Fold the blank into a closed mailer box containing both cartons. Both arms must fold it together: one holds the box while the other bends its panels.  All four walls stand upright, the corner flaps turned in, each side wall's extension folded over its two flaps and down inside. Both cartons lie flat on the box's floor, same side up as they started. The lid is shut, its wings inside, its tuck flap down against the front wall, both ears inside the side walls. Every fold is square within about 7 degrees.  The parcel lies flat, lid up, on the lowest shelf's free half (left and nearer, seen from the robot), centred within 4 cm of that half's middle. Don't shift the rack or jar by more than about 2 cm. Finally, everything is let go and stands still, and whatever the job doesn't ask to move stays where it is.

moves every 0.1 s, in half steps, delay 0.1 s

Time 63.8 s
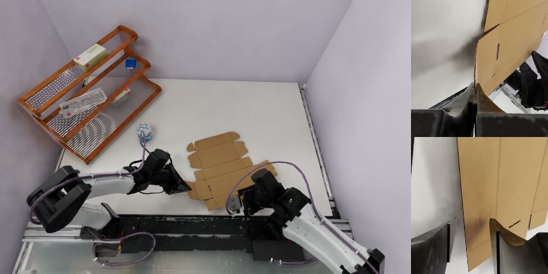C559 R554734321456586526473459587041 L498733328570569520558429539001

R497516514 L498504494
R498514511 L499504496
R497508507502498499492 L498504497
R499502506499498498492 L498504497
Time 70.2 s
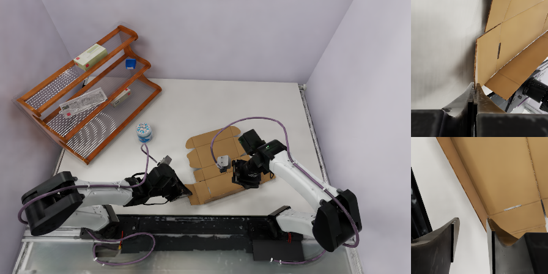C559 R549723330469595498510506599034 L498736325563568538565427522001

R482484538506564494500 L493498507499472498500
R482484541507564493500 L493502507497470499500
R482484541507564493500 L489504509497468499500
R482484541508564494500 L488504508496468501500
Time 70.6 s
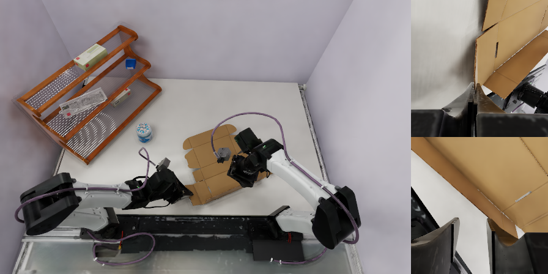C559 R547723332473596505538506592034 L499735324561567543562426526001

R483484543508564494500 L487504509497468499500
R483482543508564494500 L486504512498474501500
R481482544508564494500 L487504513498480501500
R482482541508564494500 L486506512498484501500
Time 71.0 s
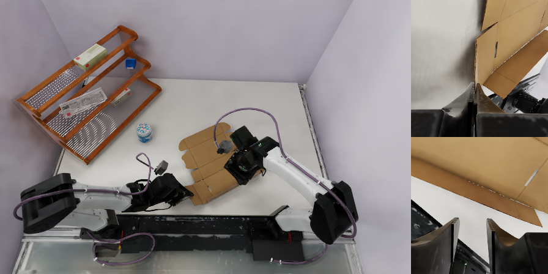C559 R546722334479597511562505578034 L499735324557566548559426532001

R482484541508564494500 L489504509498488501500
R484486537509562496500 L488506508498488501500
R486486533511562495500 L490506507498492501500
R490488528511560495500 L492504503498494501500
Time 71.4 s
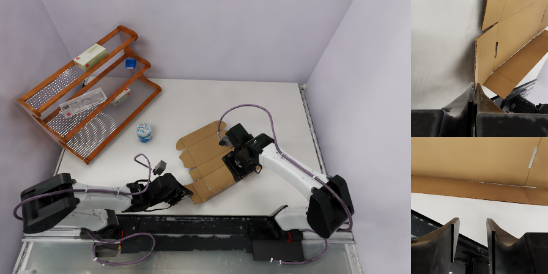C559 R544722336485598515582504558034 L498735325555567550558426535001

R491488525512560497500 L496502501
R492490524509560496500
R494492523509560496500
R494492521509560496500
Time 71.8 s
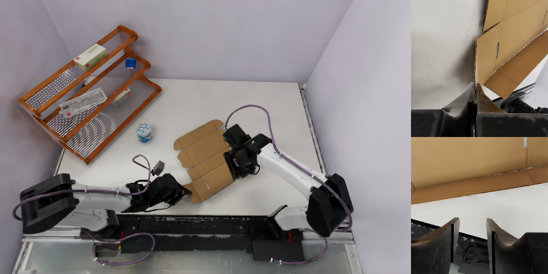C559 R543722336491598519594502534034 L497736326554567551557426536001

R496492519509560496500
R498490518508560494500
R499492517507560493500
R500492514507560493500
